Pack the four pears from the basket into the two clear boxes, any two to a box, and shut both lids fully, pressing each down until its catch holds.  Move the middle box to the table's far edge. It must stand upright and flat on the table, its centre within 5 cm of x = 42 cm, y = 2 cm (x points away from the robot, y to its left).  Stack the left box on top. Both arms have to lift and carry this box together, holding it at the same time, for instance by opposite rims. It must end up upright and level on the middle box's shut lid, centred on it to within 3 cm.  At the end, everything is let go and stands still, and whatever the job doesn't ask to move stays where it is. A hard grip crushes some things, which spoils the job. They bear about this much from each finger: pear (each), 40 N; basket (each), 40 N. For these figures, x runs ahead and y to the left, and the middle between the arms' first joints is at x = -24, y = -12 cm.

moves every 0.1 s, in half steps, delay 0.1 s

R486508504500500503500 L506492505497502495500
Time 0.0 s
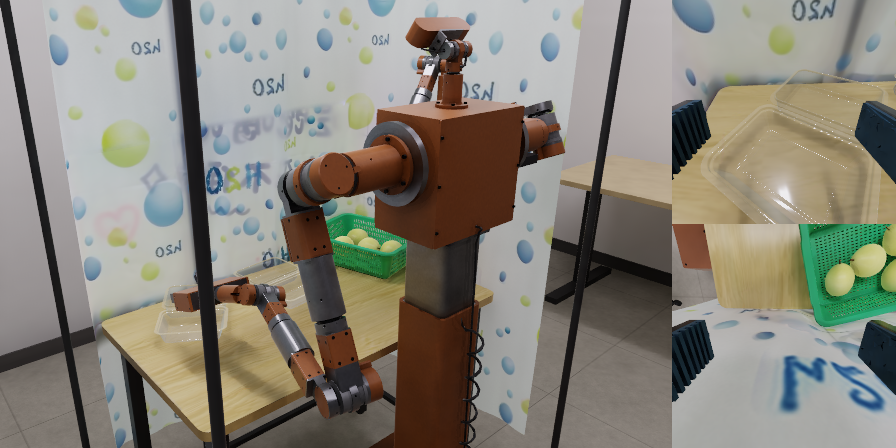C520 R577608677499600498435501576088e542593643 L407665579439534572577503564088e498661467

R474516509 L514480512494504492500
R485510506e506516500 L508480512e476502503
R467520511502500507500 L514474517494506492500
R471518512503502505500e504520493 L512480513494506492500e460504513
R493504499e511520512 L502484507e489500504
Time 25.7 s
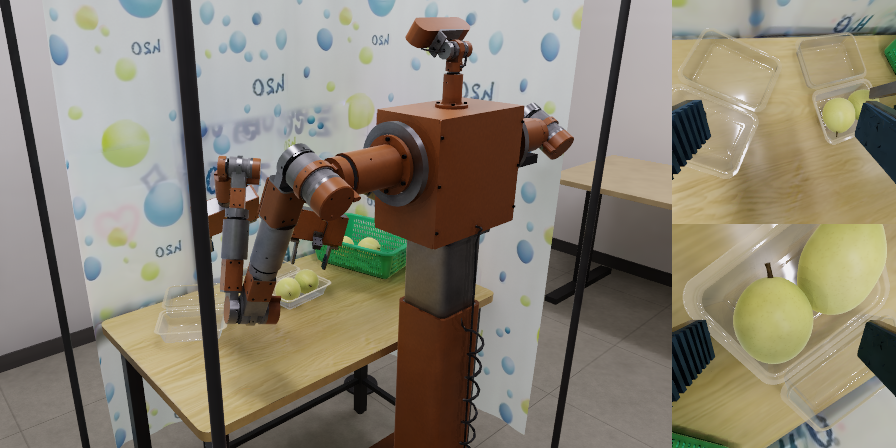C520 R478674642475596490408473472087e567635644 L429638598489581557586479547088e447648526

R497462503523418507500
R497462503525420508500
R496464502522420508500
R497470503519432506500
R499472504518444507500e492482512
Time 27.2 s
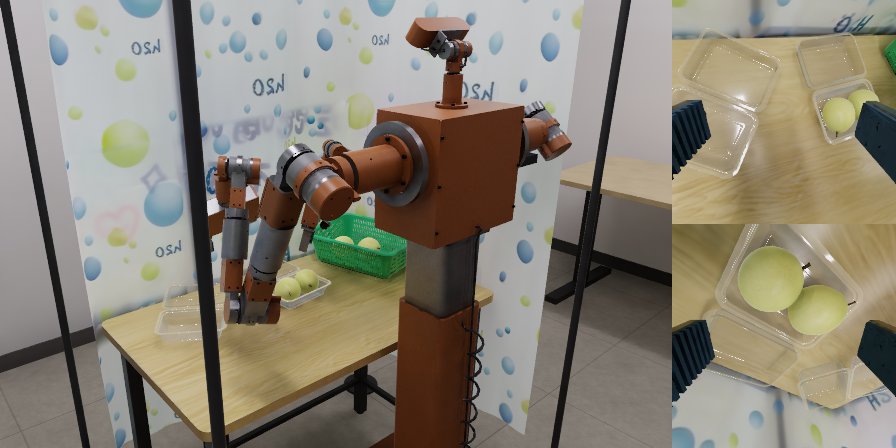C520 R476659643475596491489488401087e564624658 L429638598489581557586479547088e447648526

R499498507e501502498
R494488526503500505500e501506493
R491476550507500511500e503512487
R495470574509500511500e504516483
R504468595512502510500e502520476
R519474611514506512500e505524473
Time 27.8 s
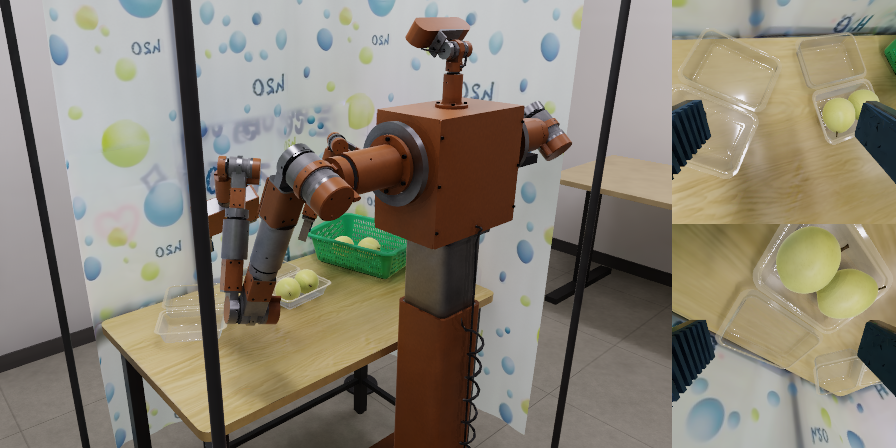C520 R475654656468595498490494401087e565626655 L429638598489581557586479547088e447648526

R543486620515508507500e506528468
R568500623514510499500e504526464
R590516616509514492500e504524461
R611532604505516488500e505524463
R623544583503514484500e507524461
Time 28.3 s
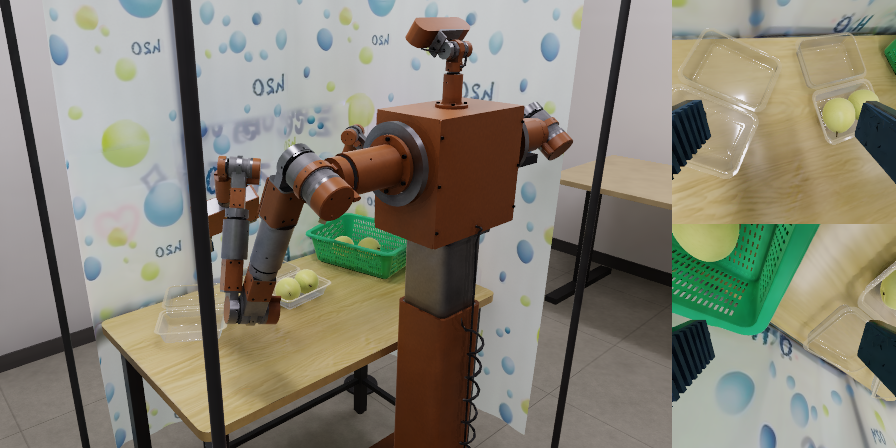C520 R493653690469594513482508402087e566633646 L429638598489581557586479547088e447648526

R630550560500514482500e505522463
R624550537494512482500e504518467
R607546520493510484500e503514471
R582536509493506486500e502510479
R547522500496502492500e502506488
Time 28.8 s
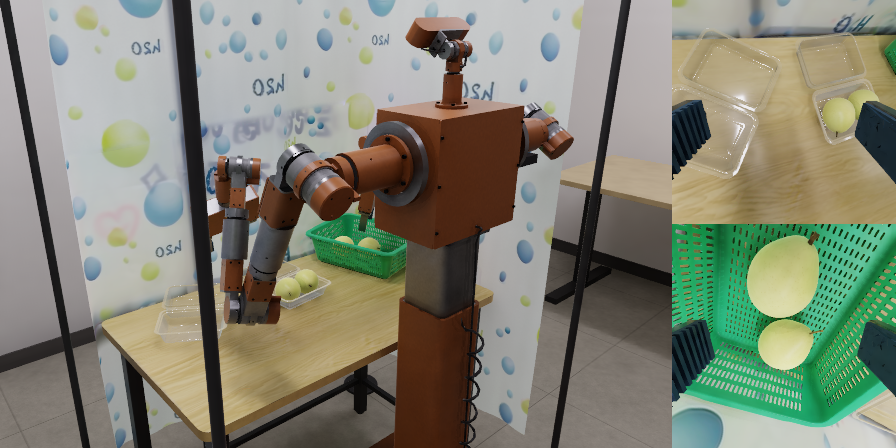C520 R525665703487598514473510404087e567638638 L429638598489581557586479547088e447648526

R517508499e501504493
R503502500
hold
hold
hold
L498512514497500495490
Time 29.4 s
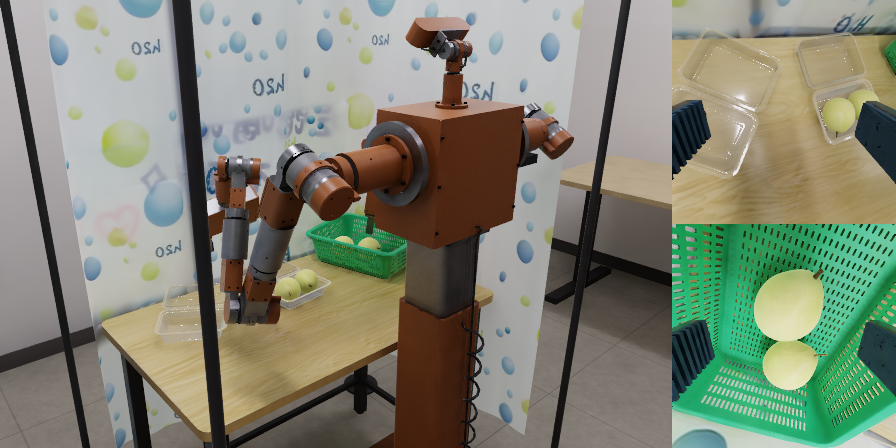C520 R529667703489598514473510404087e567638636 L429638598489581557586479547088e447648526

L495524530495498488490
L491540550491496479495
L490556568488496471500
L488564579486494464500
L486568585485494461500
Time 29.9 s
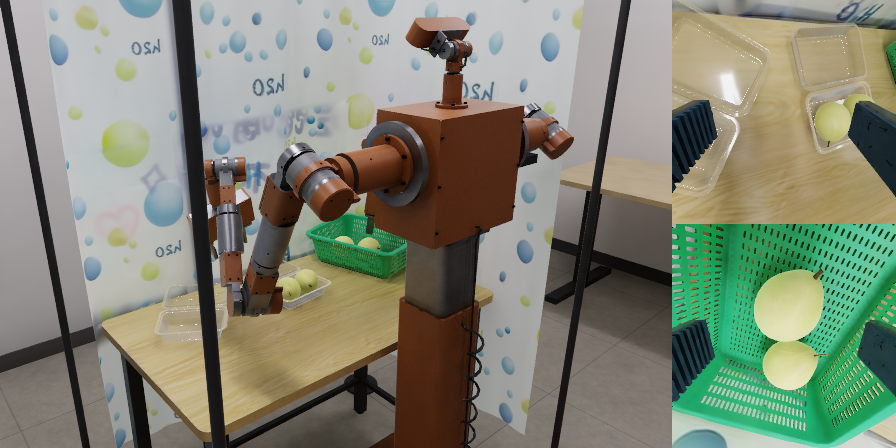C520 R529667703489598514473510404087e567638636 L427649611504587550579467551080e448645533

L484568586485494461500
L486568585484494463500
L489554572486496470500
L491542558489498475500
L492524538494498485500
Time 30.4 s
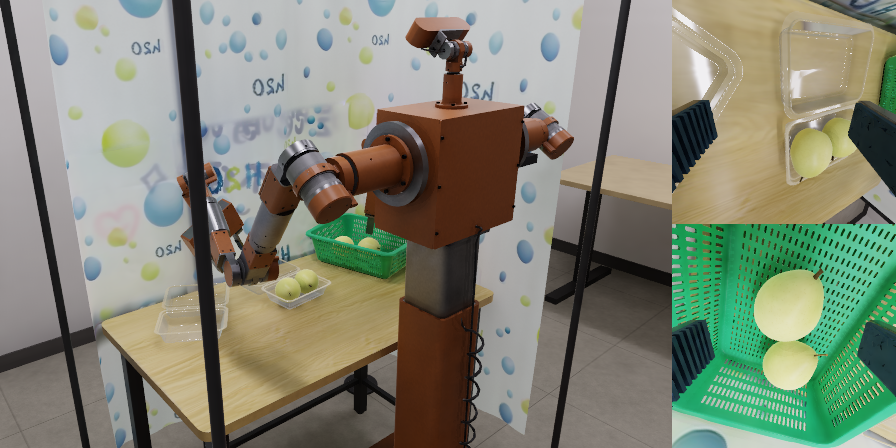C520 R529667703489598514473510404087e567638636 L424667632531587539562451561080e445635546

L494512519496498492500
L499506510
hold
hold
hold
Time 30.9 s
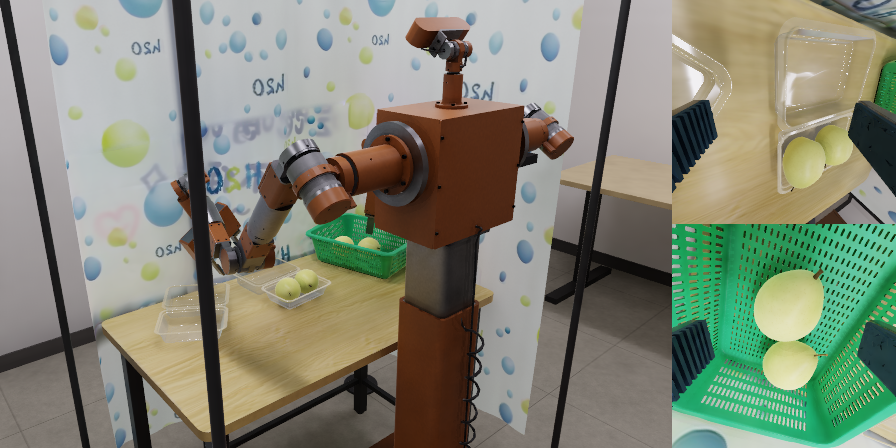C520 R529667703489598514473510404087e567638636 L424669636536586537559449563080e443630550

hold
L502516504500500500460
L504530511500500500460
L505536512498502499460
L505538512498502499460
L505538512500500500460
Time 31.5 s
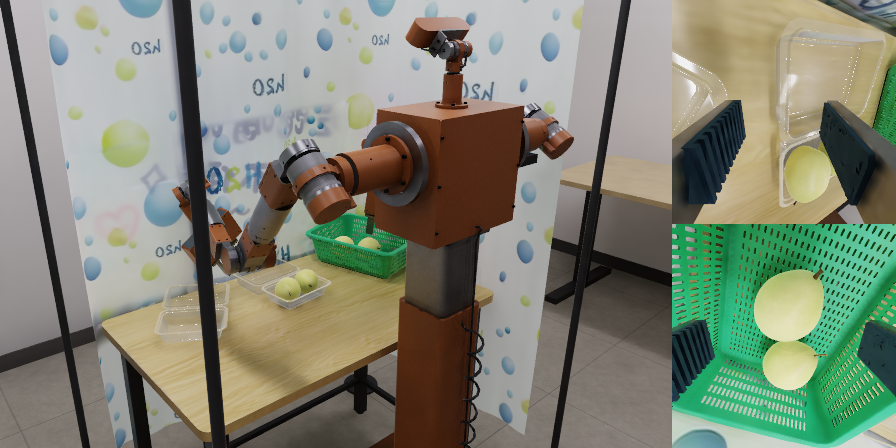C520 R529667703489598514473510404087e567638636 L424675639536586537559448562039e443630551

L508538512500500500468
L507542511498500499480
L507546511498500499493
L508542509
L509538508
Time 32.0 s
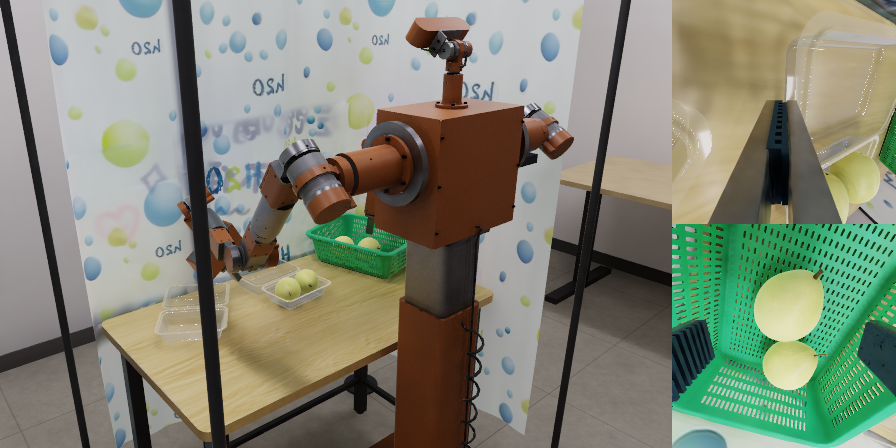C520 R529667703489598514473510404087e567638636 L426686643537585537558448562000e445629552

L511530512
L514522512
L509510508
L502502501
L498476499
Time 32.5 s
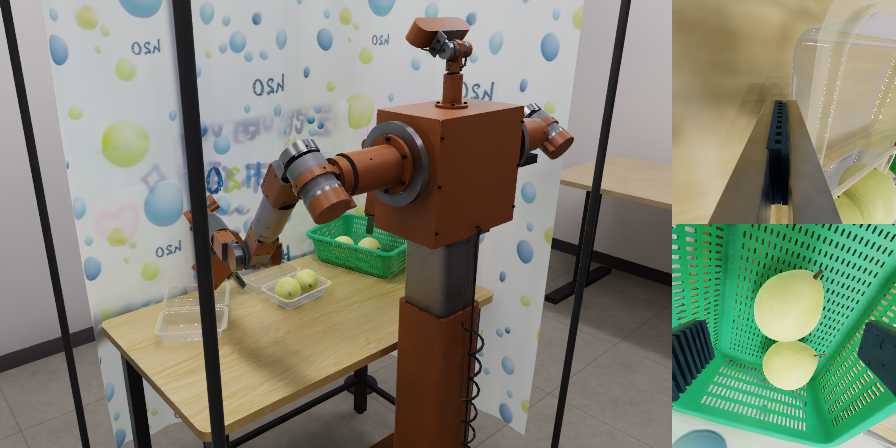C520 R529667703489598514473510404087e567638636 L428693645537586537558448563000e446629554

L497452500
L505436497
L513430488
L525438477
L536444467
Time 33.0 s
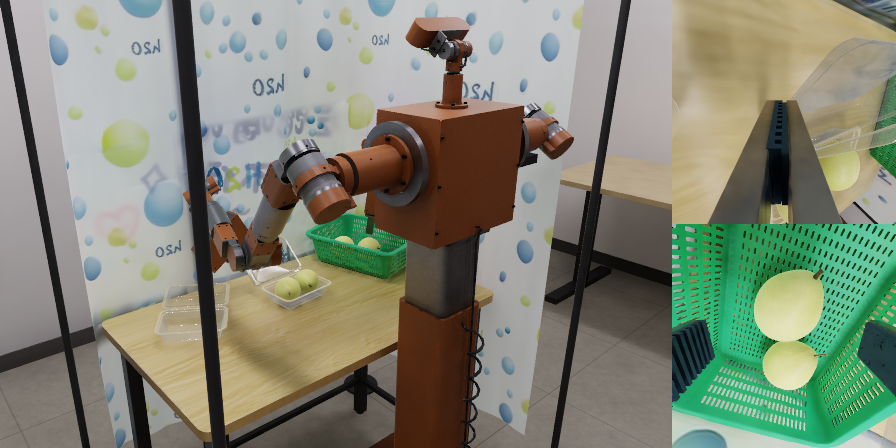C520 R529667703489598514473510404087e567638636 L430677643536586537559448562000e447630553

L545460459
L550474453
L554492449
L557506448
L554522452
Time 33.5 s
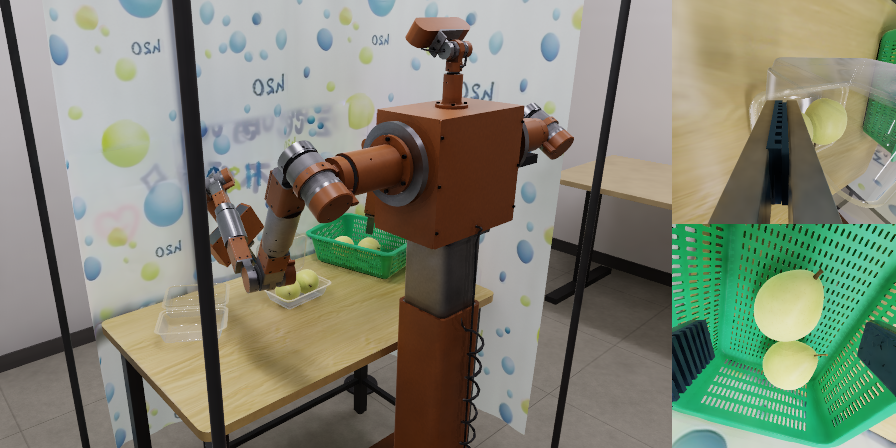C520 R529667703489598514473510404087e567638636 L443669631536586537559448562000e455641546

L549538455
L536544460
L524544465
L499520470
L482498475
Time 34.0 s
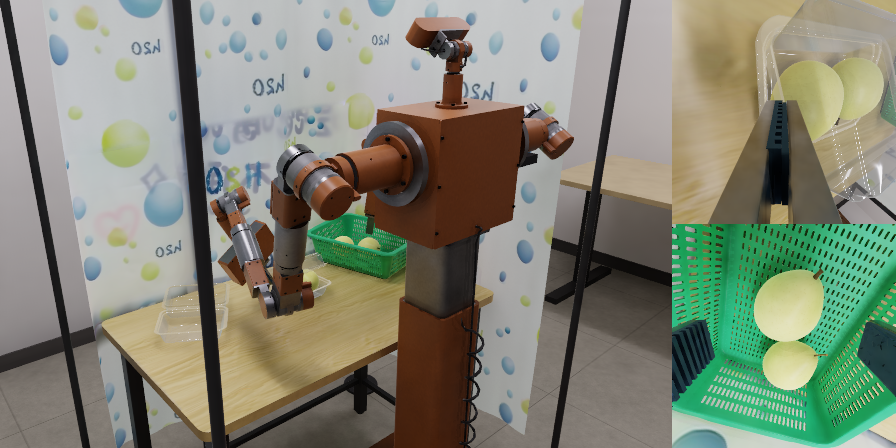C520 R529667703489598514473510404087e567638636 L453678620537586536559448562000e465651537

L485494487
L494498498
hold
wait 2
L508478499500500500540
L516456500500500500540
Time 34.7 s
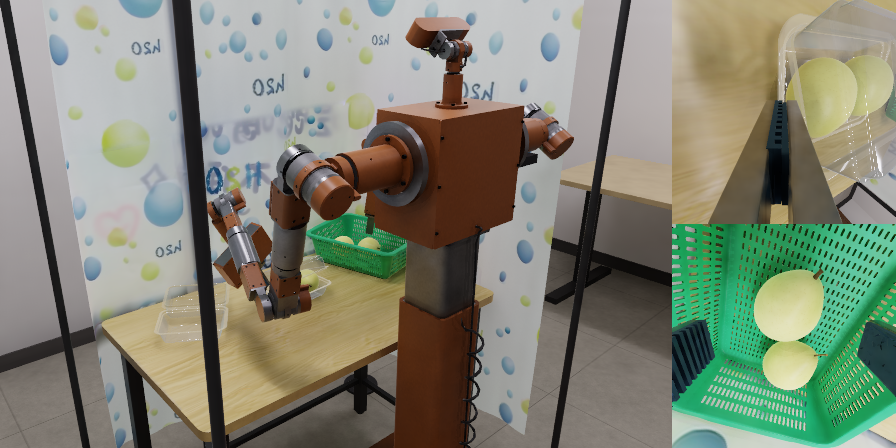C520 R529667703489598514473510404087e567638636 L450677617536586536559449563004e464651536

L522438508503500500540
L527430512503500500540
L522454514500500506540
L515482516500498513540
L520494522498496527531
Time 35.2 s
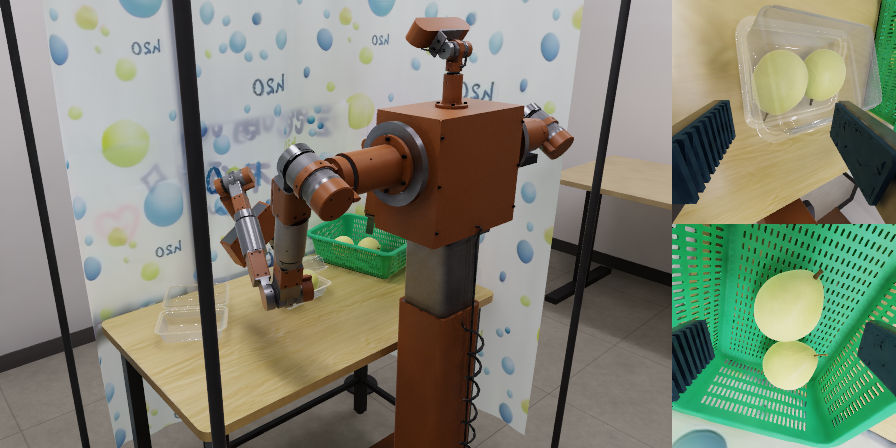C520 R529667703489598514473510404087e567638636 L455663619533587537560450562064e465648542

L525498529497494537518
L536504541498492546506
L543506552496492554500
L542506546496494549500
L539504541498494543500
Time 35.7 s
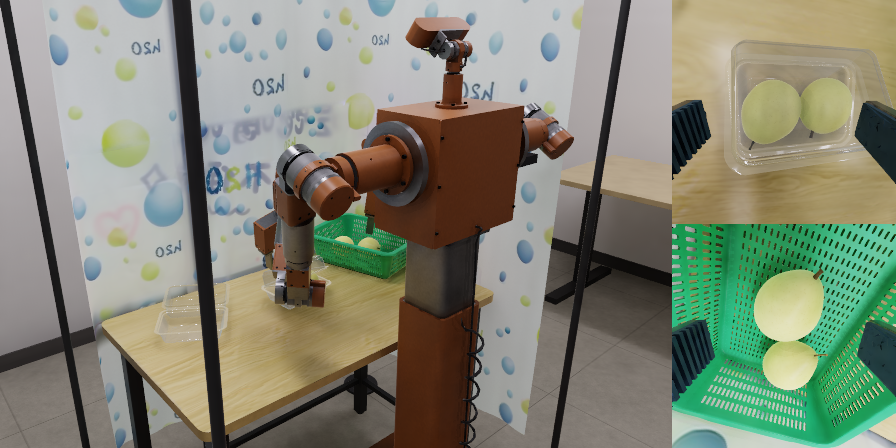C520 R529667703489598514473510404087e567638636 L463663630492593535570480568088e472647547

L525504526499494536500
L514504514498496530500
L519514508497498516500
L530524505e538510495
L526526494e540518484
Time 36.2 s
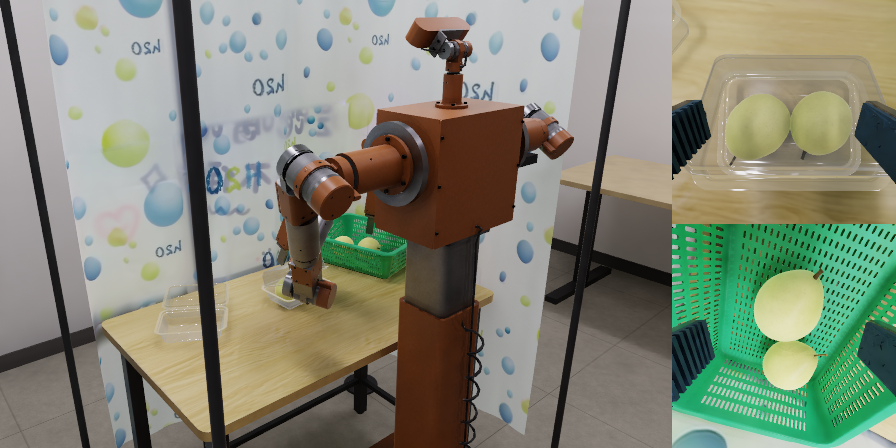C520 R529667703489598514473510404087e567638636 L469666635467588533570500571088e478646550

L523530483
L512518489
L503506497
hold
hold
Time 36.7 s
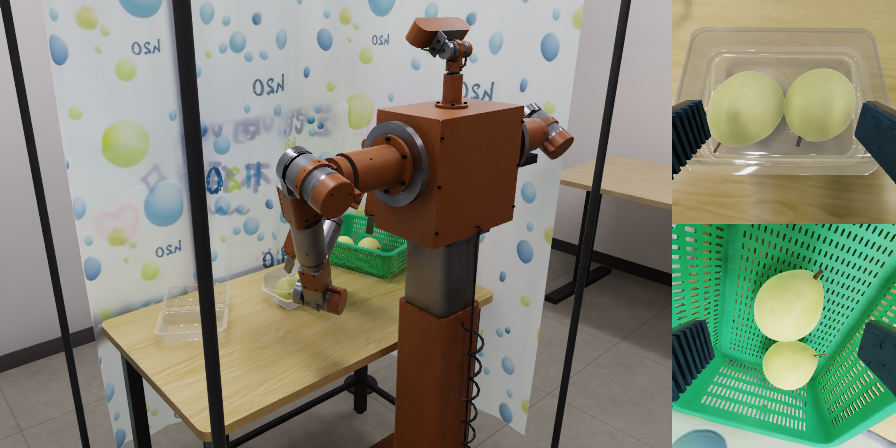C520 R529667703489598514473510404087e567638636 L473671633467589532570500571088e484649547

L501504498
L501508498
L501510498
L501506498e519506493
L501508498e522506492
L504510498
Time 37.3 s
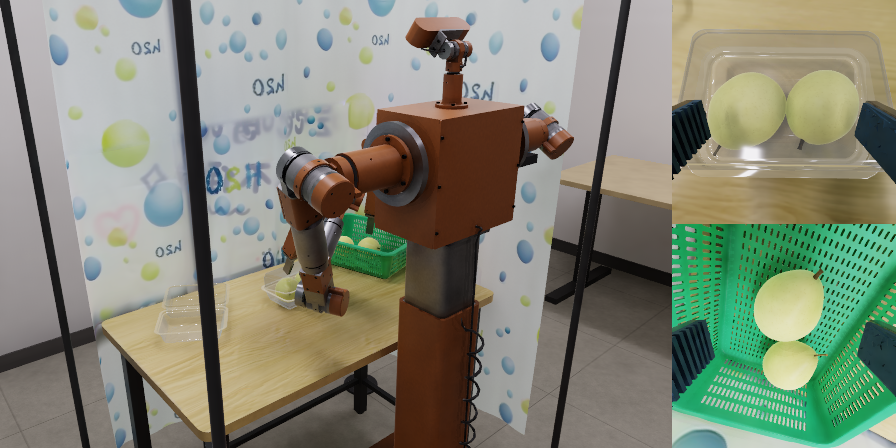C520 R529667703489598514473510404087e567638636 L473672633467588533570500572088e485650546

L501510498
L501506498
L500506497
L501510498e515506492
L501510498e519506490
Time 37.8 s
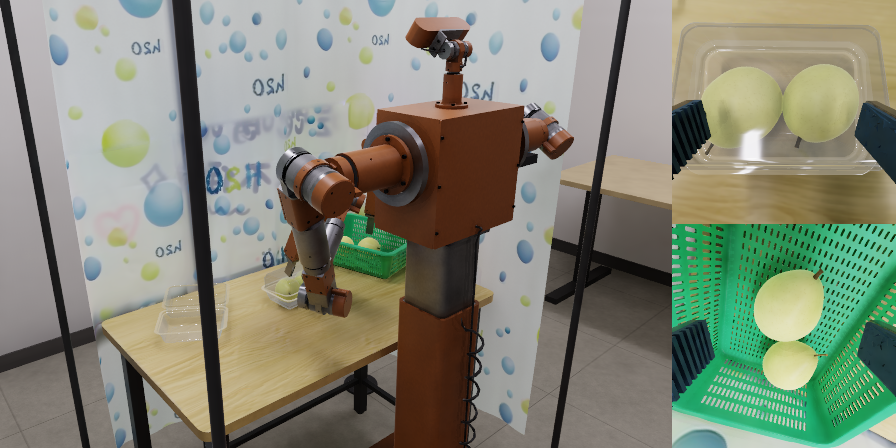C520 R529667703489598514473510404087e567638636 L473674633467588533570499571088e487651545

L501508498
L501508498
L501510498
L501510498
L501506498
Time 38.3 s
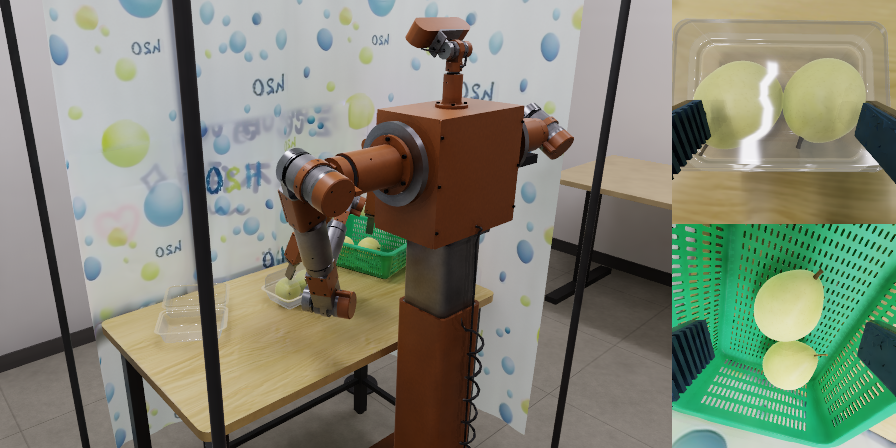C520 R529667703489598514473510404087e567638636 L474676633467589533570499571088e489652544

L501506498
L501508498e513506490
L500510497e515506492
L503508497
L500500500
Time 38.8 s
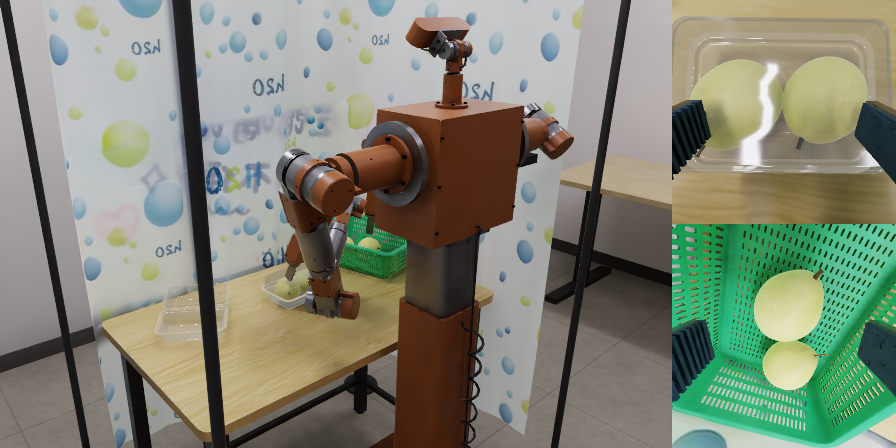C520 R529667703489598514473510404087e567638636 L474676633467588534570500571088e491652543

hold
L501500498
L501498498
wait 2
L503490497
L504482495
L504488498
hold
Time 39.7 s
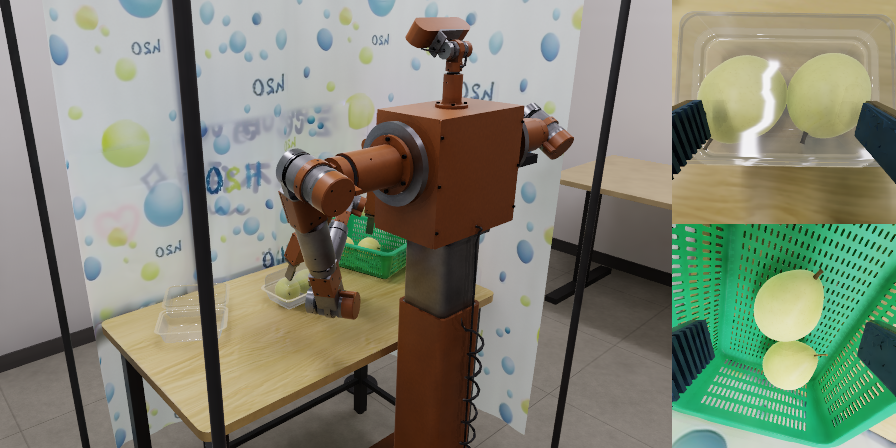C520 R529667703489598514473510404087e567638636 L474676632467589532570500572088e491652543

hold
hold
L516498485
L531494469500502500500
L541500461
L543506458
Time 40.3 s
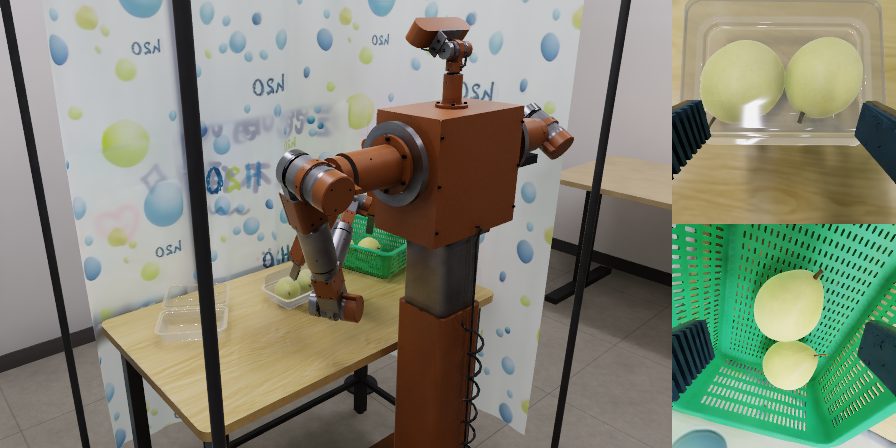C520 R529667703489598514473510404087e567638636 L479674628467589533571500571088e494653540

L533524470e541518461
L518542481e538516459
L505544494
L493536505
L493518505
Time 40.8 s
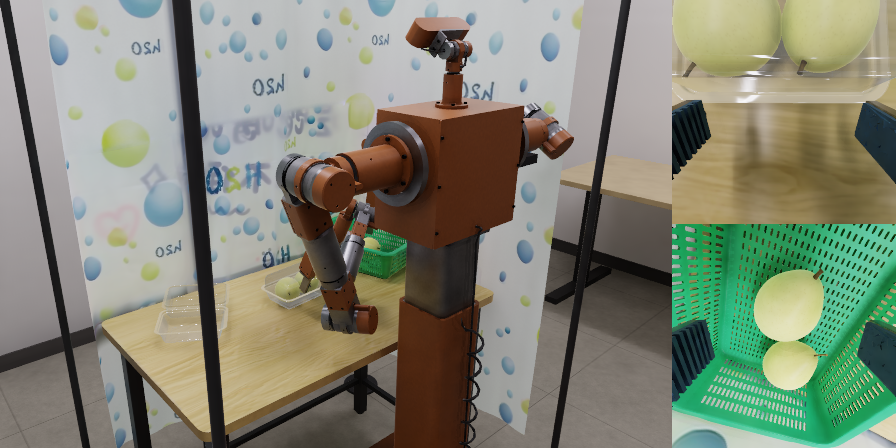C520 R529667703489598514473510404087e567638636 L484682622468589533571499571088e500657533

L497504500e510500498
L488500511e509496505
L479500524500498500500
L478500526500492500500
L481498526502486501500
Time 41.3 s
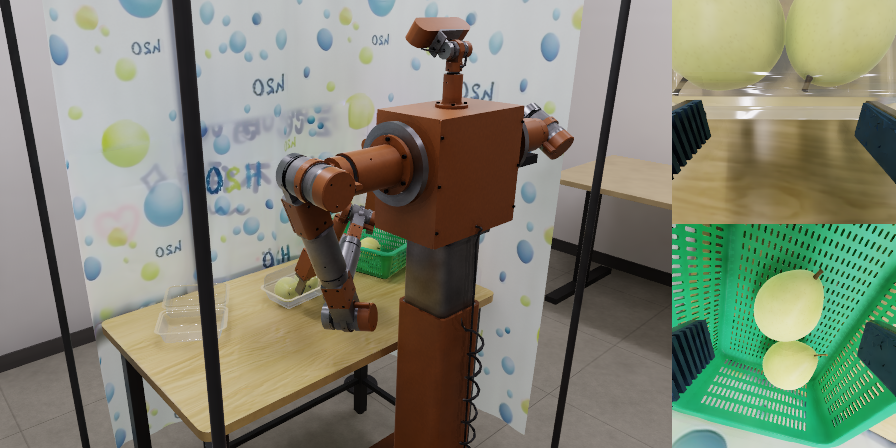C520 R529667703489598514473510404087e567638636 L481684625467589532570500572088e500656534

L484498525500482500500
L486498525500482500500
L488498527500480500500
L488500524500478500500
L486498522500480500500e482480534
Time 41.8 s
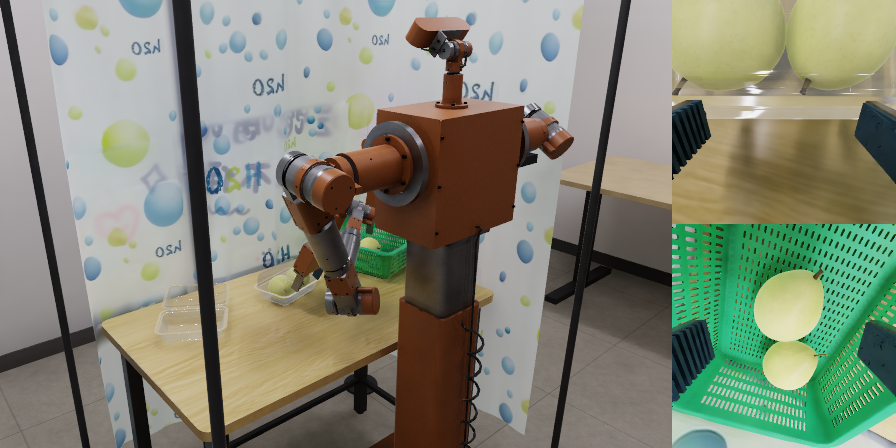C520 R529667703489598514473510404087e567638636 L476684632462589525556500583088e502651543

L485498521500480500500e473480535
L471496525502482501500
L462498526500486500500
L452496522500498500500
L442496519500508500500e435496508
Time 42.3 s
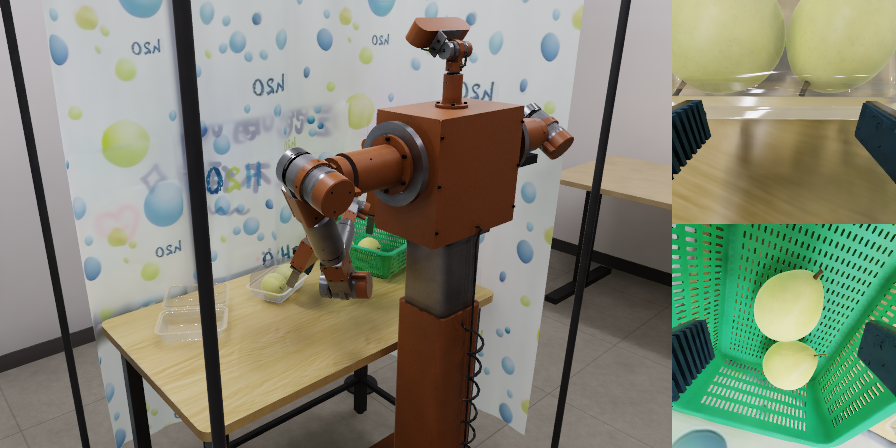C520 R529667703489598514473510404087e567638636 L470684639459589519543500590088e497646551

L450500510500514500500e432504497
L459496505500516503500
L465500502500518503500
L466500503500522500500
L466500503500520500500
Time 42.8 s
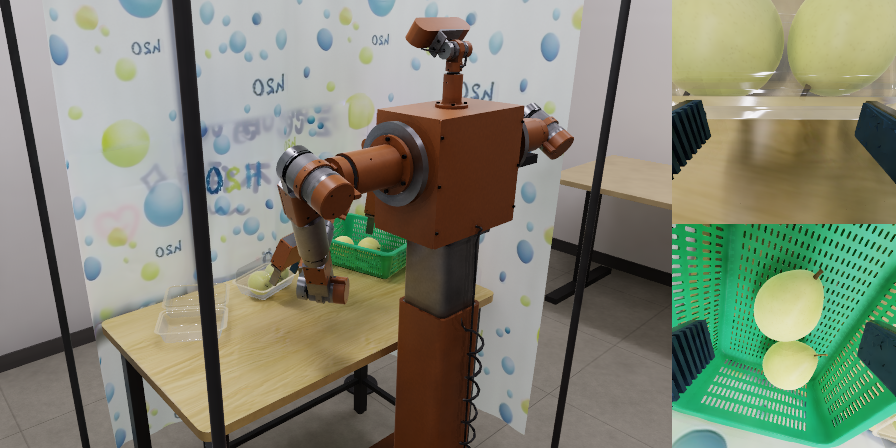C520 R529667703489598514473510404087e567638636 L459684641462589526556500583088e484647550

L466500506502518501500
L467500508500518500500
L464500511499516502500
L465498517499510502500
L466498521500506500500
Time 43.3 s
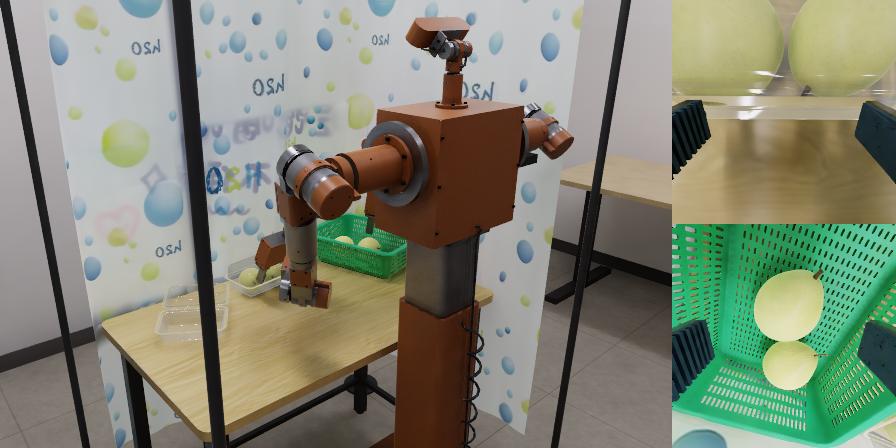C520 R529667703489598514473510404087e567638636 L450684644467589532569500572088e475647548

L480498514
L495500503
hold
hold
L506484490
L513470482
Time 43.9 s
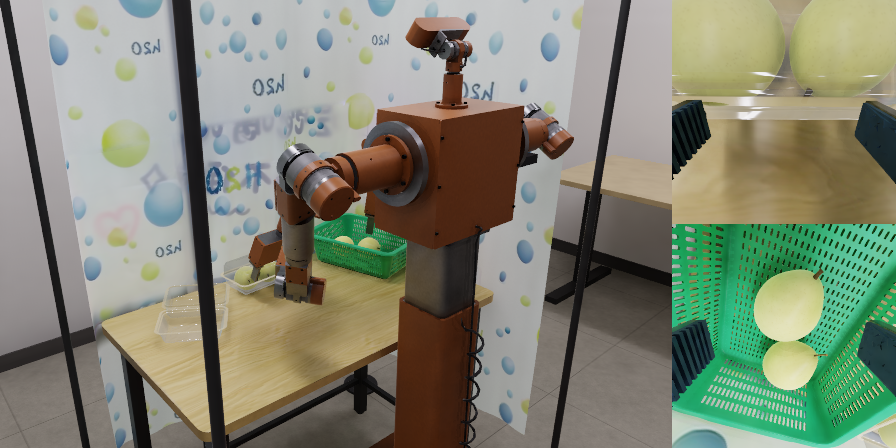C520 R529667703489598514473510404087e567638636 L447683646468589533570499571088e472646549

L503454484
L490440484
L475430484
L463416487
L464424490
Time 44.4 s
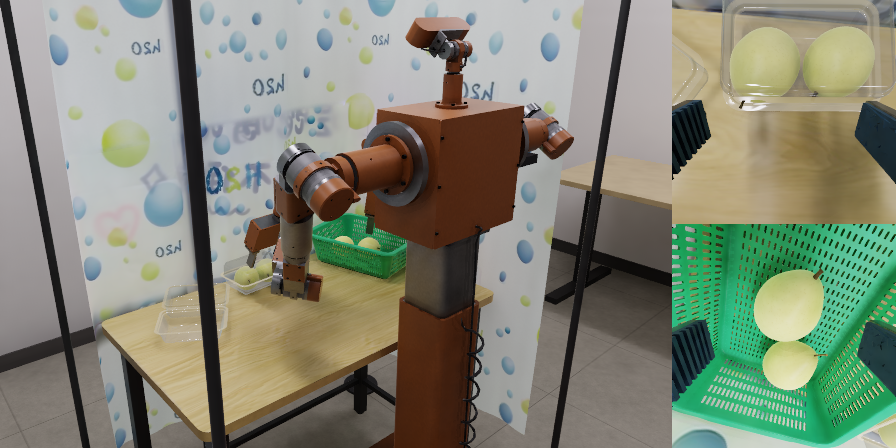C520 R529667703489598514473510404087e567638636 L444668641468589533571500571088e469644551

L468436491
L478456495
L487472500
L494488500
hold
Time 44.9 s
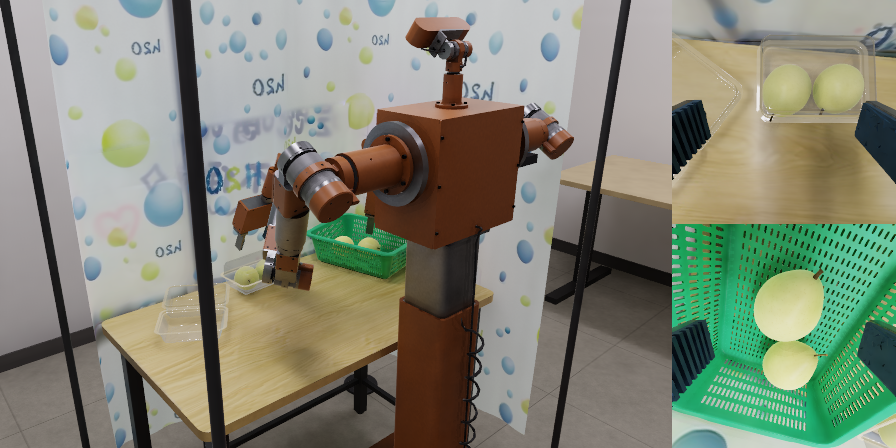C520 R529667703489598514473510404087e567638636 L438655639468589533571500571088e464639555

hold
hold
L500500497e501502498
L501500493500504500500e504504495
L498502487497510500500e509510492
L496504481497512500500e513512490
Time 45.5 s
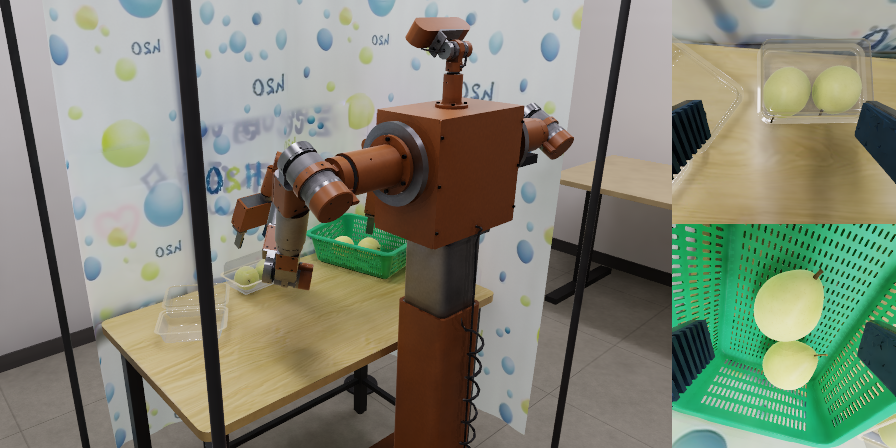C520 R529667703489598514473510404087e567638636 L437654639468588534573500569088e465639554

L496506473497514500500e517518486
L494508466496518499500e523520483
L492510459496518499500e527522481
L492512454496518502500e529524478
L490514447496522502500e532526475
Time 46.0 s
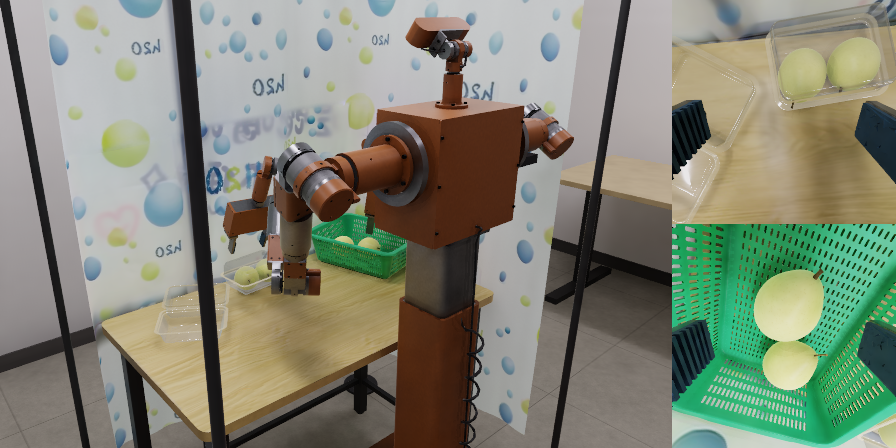C520 R529667703489598514473510404087e567638636 L435656630473590535583503556088e470644550

L488516440496522502500e533524473
L487520434495520503500e533524473
L489522430495520503500e536522473
L487524426493520502500e536522473
L488524424492518504500e535518474
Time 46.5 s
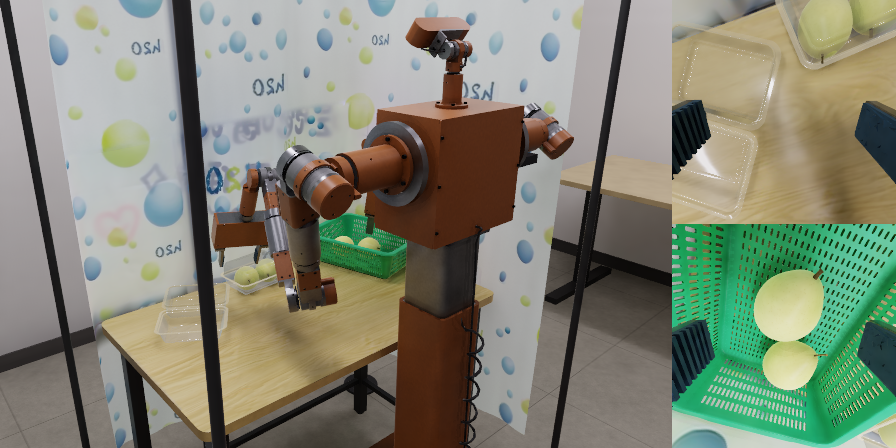C520 R529667703489598514473510404087e567638636 L431660612478591536593508536088e479651543

L491524424493516505500e536518473
L492522425495516503500e533516473
L495522428495514503500e531514476
L497520435493512505500e528512479
L499518442493510502500e523508483
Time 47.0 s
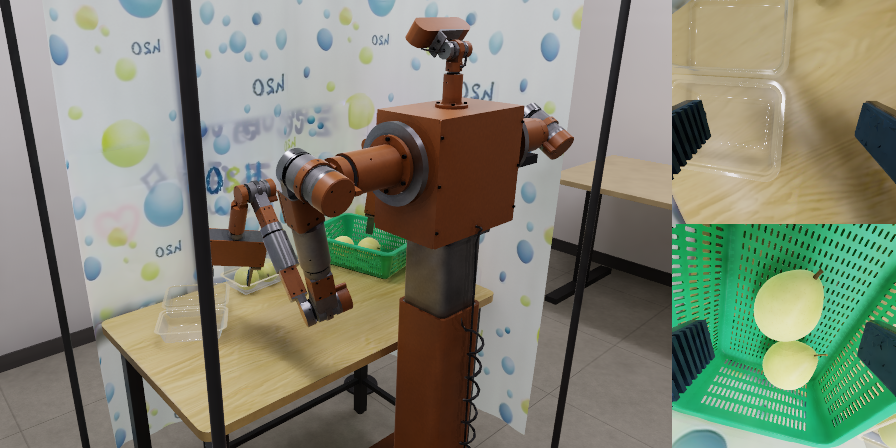C520 R529667703489598514473510404087e567638636 L429666593479592534597515520088e487655537

L499514452496508502500e517506486
L500510466496506502500e515506489
L501506480e508502494
L501502493e504502498
hold
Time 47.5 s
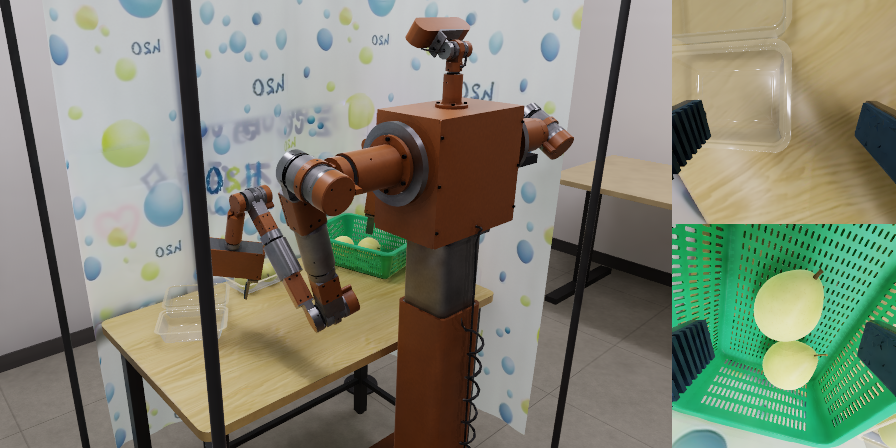C520 R529667703489598514473510404087e567638636 L429669583480593532598517514088e491656534

hold
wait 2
L499522502500500500460
L496542505500500500460
L497558503500500500460
L496564505500502500465
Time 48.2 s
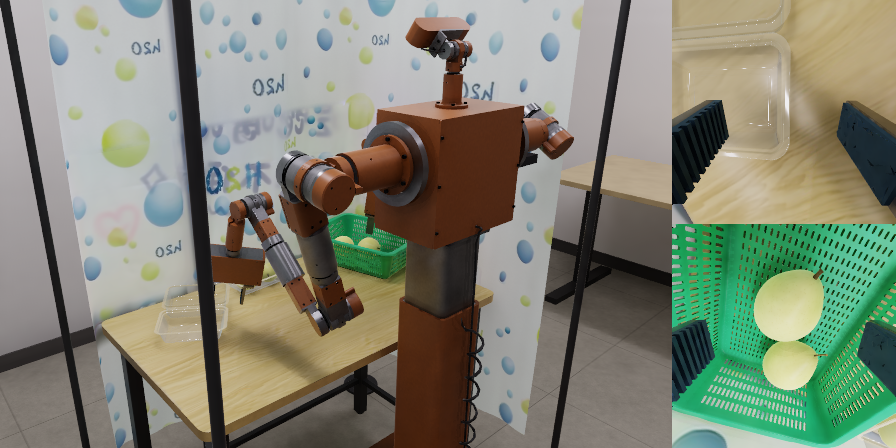C520 R529667703489598514473510404087e567638636 L428675584479592532598517514060e493658531

L496560505498500499477
L495552506498500499489
L494542508
L492534509
L496520505
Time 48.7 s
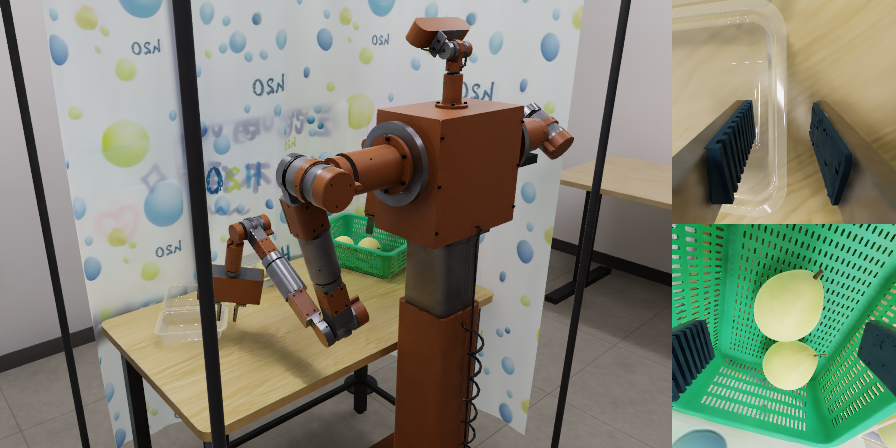C520 R529667703489598514473510404087e567638636 L427688587480593532598516513033e496660524

L501506498
hold
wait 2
L500500500500498500495
L500500500500500500495
L500500500500500500492
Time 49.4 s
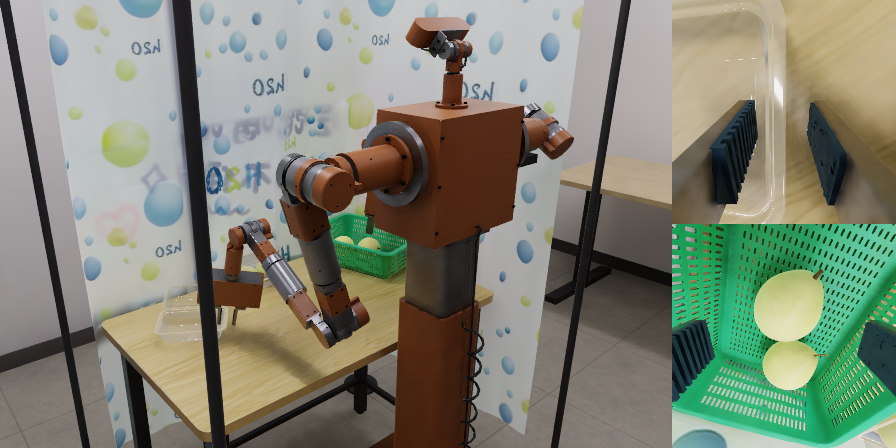C520 R529667703489598514473510404087e567638636 L427690587480593532598516513029e497660524

L498500499499500502492
L500498500500500500492
L500500500500500500492
L499500502500500500492
L500500500500500500492
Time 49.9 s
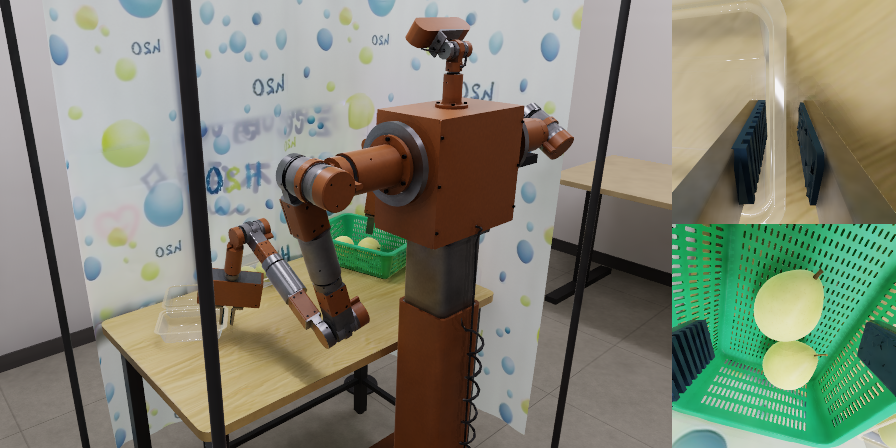C520 R529667703489598514473510404087e567638636 L427690587480593532598516514017e497660524

L500500500500500500494
L500500500500500500495
L500500500500500500495
L500500500500500500495
L500500500500500500495
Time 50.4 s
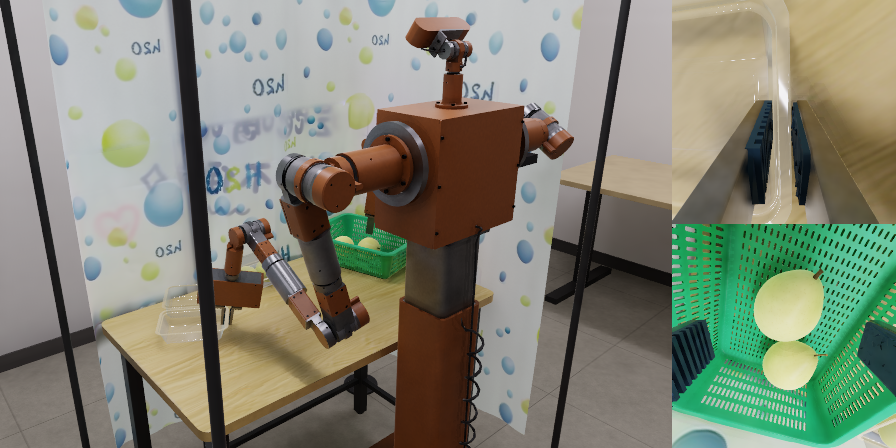C520 R529667703489598514473510404087e567638636 L427690587480593532598516513011e498660524

L523500498500490500506
L542500497500478500500
L568502500501470498500
L581502498501464498500
L591504498500462497500e583488479
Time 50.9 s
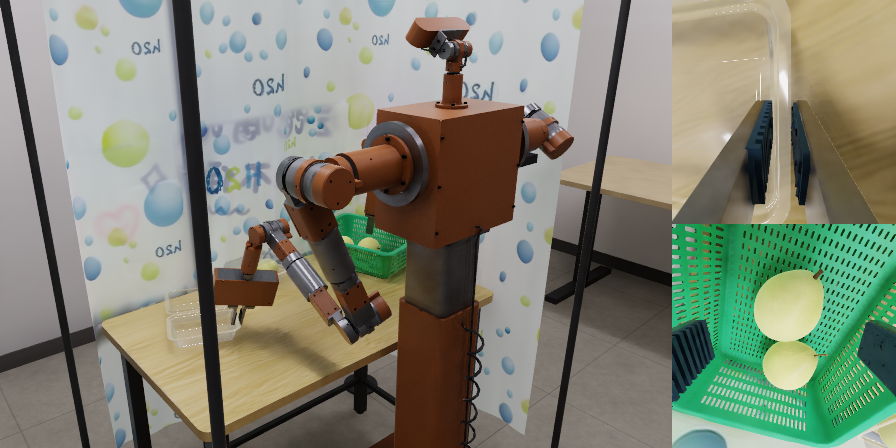C520 R529667703489598514473510404087e567638636 L436690586473592527593518532011e511658524

L594502501500462497500e567490470
L590502508500464500500
L592504518501462498500
Re500500500 L556504511500480497500e515498489
L556504524500496497500e483514483
